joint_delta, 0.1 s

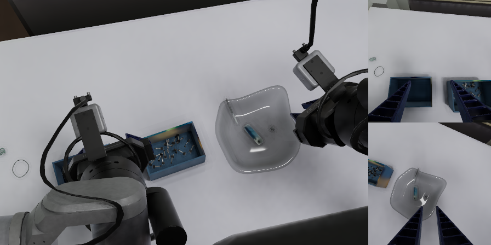R joints -9 -43 9 -134 -41 86 -79, 351 -211 140, 47 24 -85, 46 -89 0, 26. L joints -55 45 -76 -128 13 97 -12, 369 122 121, 66 9 -75, 13 -99 -1, 74. Camera 142 36 872, 30 -7 -95, -21 -98 0

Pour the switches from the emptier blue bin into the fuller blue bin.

R500500500500500500500501 L492502507491507507505505
